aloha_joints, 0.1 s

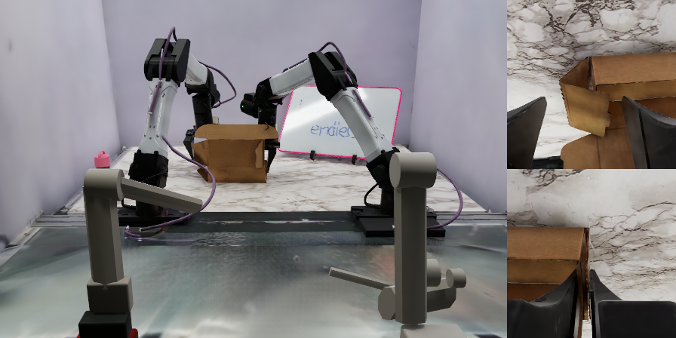R joints 41 132 109 -57 7 42, 341 2 38, 19 3 -98, -2 -100 -3, 8. L joints -16 117 92 -57 4 -14, 368 191 65, 10 -8 -99, -3 -100 8, 82. Camera -1078 50 461, 96 -1 -29, -1 -100 0
[-0.274, 2.050, 1.611, -1.004, 0.063, -0.242, 0.95, 0.721, 2.299, 1.896, -0.997, 0.120, 0.735, 0.09]

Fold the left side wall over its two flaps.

[-0.306, 2.073, 1.580, -1.012, 0.096, -0.269, 0.95, 0.727, 2.306, 1.893, -1.001, 0.134, 0.703, 0.00]
